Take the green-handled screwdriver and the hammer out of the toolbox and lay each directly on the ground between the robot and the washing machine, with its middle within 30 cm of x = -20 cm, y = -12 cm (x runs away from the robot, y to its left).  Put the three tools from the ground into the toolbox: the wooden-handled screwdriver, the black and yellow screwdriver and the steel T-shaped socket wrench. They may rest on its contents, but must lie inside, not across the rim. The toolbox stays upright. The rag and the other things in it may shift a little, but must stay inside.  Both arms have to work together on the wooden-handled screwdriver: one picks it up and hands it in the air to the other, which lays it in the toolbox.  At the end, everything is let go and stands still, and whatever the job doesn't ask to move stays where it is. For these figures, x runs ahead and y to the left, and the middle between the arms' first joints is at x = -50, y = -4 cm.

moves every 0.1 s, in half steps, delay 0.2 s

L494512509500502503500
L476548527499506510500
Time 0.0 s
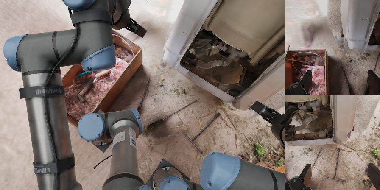C575 R598641275527588539580502440088 L490642354528588537580500440088

L453600552496512518500
L429652568495518526500
L415690568492524531500
L406716551489528534500
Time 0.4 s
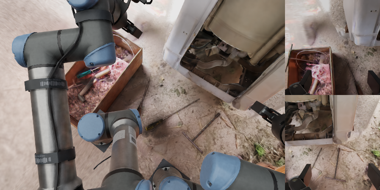C575 R598641275527588539580502440088 L485653360523591535577505436088

L406724525485530536500
L409718499484530534500
L420698476482530530500
L434666461483528526500
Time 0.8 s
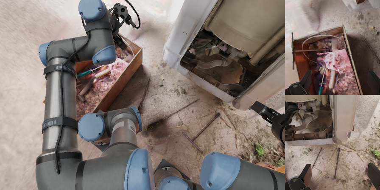C575 R598641275527588539580502440088 L468692368508596525562515423088

L451624458486522520500
L471576469492514511500
L487532485496506504500
L497508497
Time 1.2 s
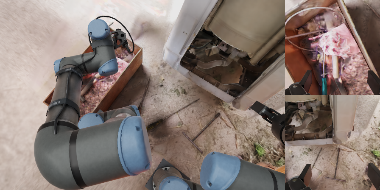C575 R598641275527588539580502440088 L457721362496599515546515412088

hold
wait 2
L487510504500498500500
L459540511497492500500
L420582511493484499500
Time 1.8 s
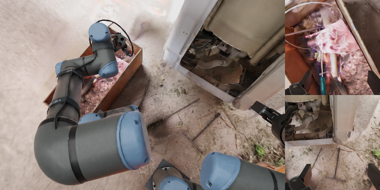C575 R598641275527588539580502440088 L456724361496599514544515412088

L387620502489478497500
L370644482487474496500
L369652459487472493500
L383644439487472493500
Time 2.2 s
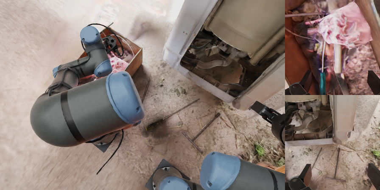C575 R598641275527588539580502440088 L441739362495599509553510416088

L406624431490474493500
L434596436491480494500
L463560455494486494500
L486526480497494497500
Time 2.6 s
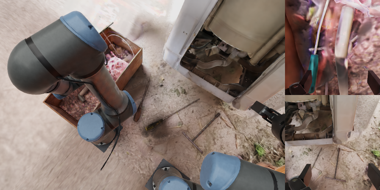C575 R598641275527588539580502440088 L420764352498600501567502426088

L497506494
hold
hold
hold
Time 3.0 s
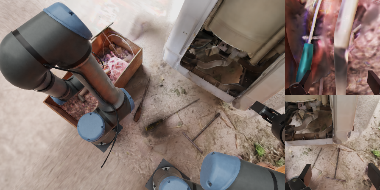C575 R598641275527588539580502440088 L417769348500600500570500429088

hold
L501510499500500500488
L503518497501498499488
L504524496501498499476
L504524496501496499487
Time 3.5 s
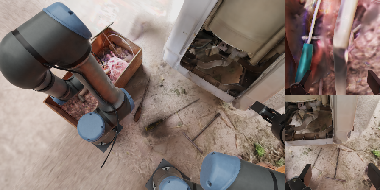C575 R598641275527588539580502440088 L417770348500600500570500429082

L503526497500498500482
L503524497500498500493
L501522499500498500492
L501520499
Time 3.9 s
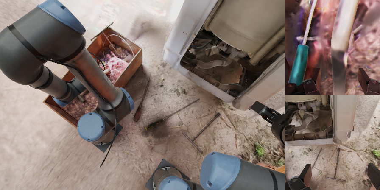C575 R598641275527588539580502440088 L418775347500600500571500430060

L500520500
L500520500
L499518501
L500514500
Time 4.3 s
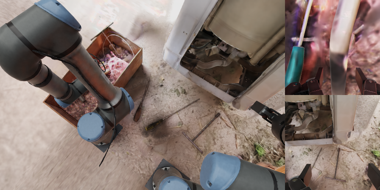C575 R598641275527588539580502440088 L418778347500600500572500431055

L499506501500500500460
L499500501500500500460
L499498501500500500460
L499496501500500500464
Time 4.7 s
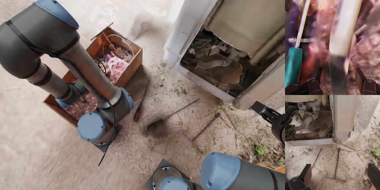C575 R598641275527588539580502440088 L418781346500600500572500431045

L499490501496500504471
L499482501492500509471
L499474501489500511471
L497472500489500511490
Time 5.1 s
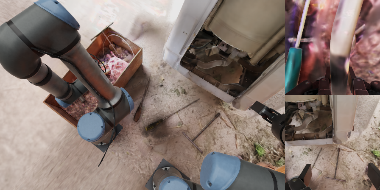C575 R598641275527588539580502440088 L418780346499600498572499431029

L493472496492500509490
L489476492494500509490
L484478488
L484480485
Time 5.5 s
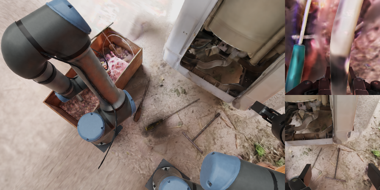C575 R598641275527588539580502440088 L417775346493599492572500430029

L486482486
L487484487
L493490493
L496494496
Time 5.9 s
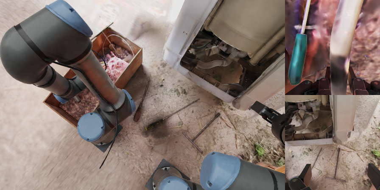C575 R598641275527588539580502440088 L415772343491599491572500430029

hold
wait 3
L503492497499500501490
L511472489495500511490
L525442477492500526490
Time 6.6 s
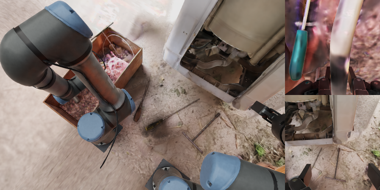C575 R598641275527588539580502440088 L414771343491599491572500430029

L535414464491500541490
L538390456495502551490
L536376449501502559490
L532366444512502562490
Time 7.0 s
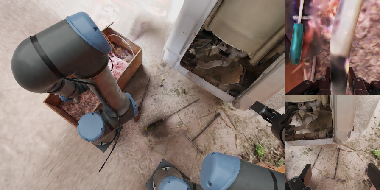C575 R598641275527588539580502440088 L419759338474596486571510430029

L527368446521502562490
L519374452528506555490
L515392462529506548490
L511416469527506535490
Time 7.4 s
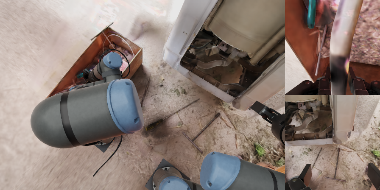C575 R598641275527588539580502440088 L424735328439579494560541431029

L507448482520504522490
L503478491509502508490
L501494499
L500500500
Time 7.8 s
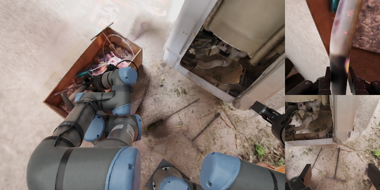C575 R598641275527588539580502440088 L426721323424565507547562438029

hold
hold
hold
hold
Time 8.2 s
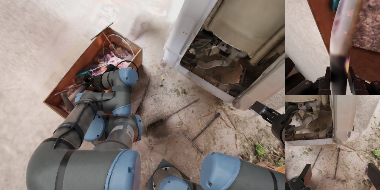C575 R598641275527588539580502440088 L426721322424565507547562438029

L507504507501502499490
L530514524504504493490
L564530546510508484490
L606548564514510474490
L644568570516512466490
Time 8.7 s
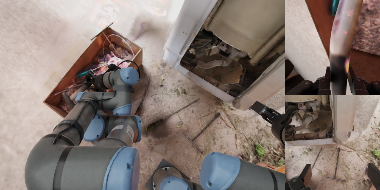C575 R598641275527588539580502440088 L429723325426566509548562438029

L685584565514512457490
L720602546509512453490
L748616515504510450490
L764628472495508451490
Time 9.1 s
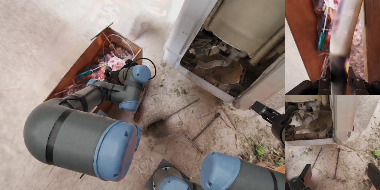C575 R598641275527588539580502440088 L457736337444580521557556439029

L769636427488504452490
L760642382481502456490
L659592411485500475490
L638590389483498480490
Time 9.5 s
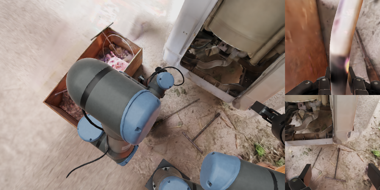C575 R598641275527588539580502440088 L505759330472594519568534435029

L635598361479496482490
L664630300471496478490
L617614307472496486490
L581596328477498492490
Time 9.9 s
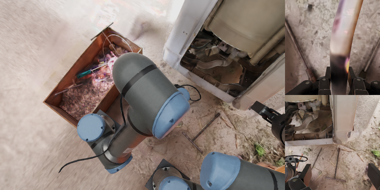C575 R598641275527588539580502440088 L534779306486599507573515433029

L549572366482498496490
L526544413489498497490
L511518463
L503504491
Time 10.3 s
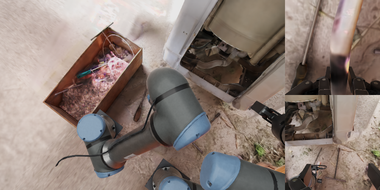C575 R598641275527588539580502440088 L549795277491599492575501433029

hold
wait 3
L500508500
L501516499
L501524499
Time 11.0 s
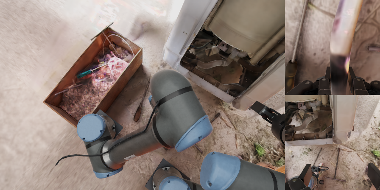C575 R598641275527588539580502440088 L549797274492599491575500434029

L503522500
L501516501
L501510501
L500508500
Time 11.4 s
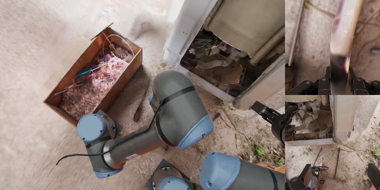C575 R598641275527588539580502440088 L549800274492599491575500434029

L501506499500502500518
L501504499500502500518
L503500500500502500518
L500500500500500500510
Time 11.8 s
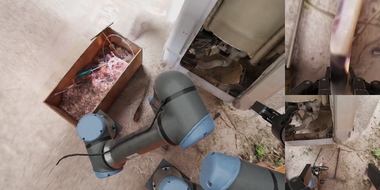C575 R598641275527588539580502440088 L549802274492599491575500433033

L501494501
L501486501
L501478501
L501476501
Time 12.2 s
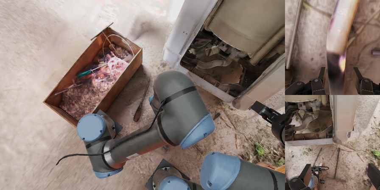C575 R598641275527588539580502440088 L550801274492599491574500433047

L503474503
L503474503
L503476503
L500478503
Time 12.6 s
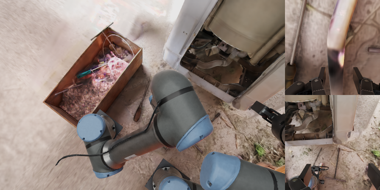C575 R598641275527588539580502440088 L550797274492599491574500433047

L500488503
L501494501
hold
hold
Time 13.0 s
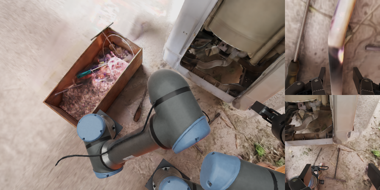C575 R598641275527588539580502440088 L550794275492599491574500433047

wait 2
L499496510
L496484535503500497500
L491466572506500491500
L480448609508500489500
L467432641511500486500
L447420663517500486500
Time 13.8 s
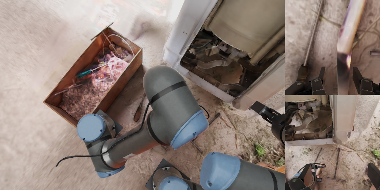C575 R598641275527588539580502440088 L549790283495600493574499433047

L425412675521500487500
L398408680525500488500
L372406674527500493500
L350406661531500497500
